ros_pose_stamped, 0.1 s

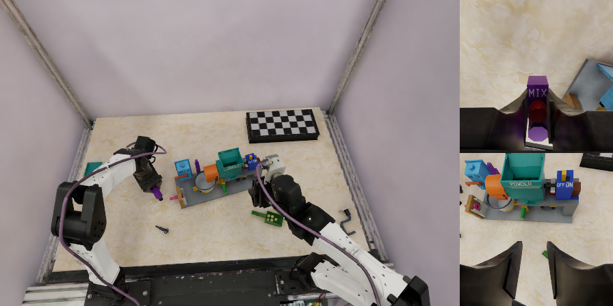R 256 -153 203, 80 37 -47, 33 -93 -17, 39. L 356 219 61, 24 7 -97, 50 -86 6, 24. Camera -131 -43 983, 56 -3 -83, -6 -100 0
right_pose: {position: {x: 0.2558, y: -0.1525, z: 0.2026}, orientation: {x: -0.850, y: -0.103, z: -0.492, w: 0.159}}
right_gripper: {position: 0.0386}
left_pose: {position: {x: 0.3563, y: 0.2192, z: 0.0608}, orientation: {x: -0.957, y: -0.262, z: -0.124, w: 0.003}}
left_gripper: {position: 0.0240}

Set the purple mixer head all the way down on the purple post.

right_pose: {position: {x: 0.2513, y: -0.1164, z: 0.2005}, orientation: {x: -0.861, y: -0.126, z: -0.472, w: 0.140}}
right_gripper: {position: 0.0380}
left_pose: {position: {x: 0.3559, y: 0.2246, z: 0.0930}, orientation: {x: -0.947, y: -0.248, z: -0.200, w: -0.048}}
left_gripper: {position: 0.0000}
